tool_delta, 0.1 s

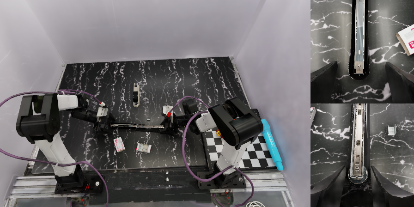R 13 815 383, -92 39 5, 7 2 100, 36. L -240 814 399, 85 52 -5, -6 0 -100, 73. Camera 835, -2 84 55, 100 2 0

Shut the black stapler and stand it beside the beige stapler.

R500500500500500500464 L498502497500498499501
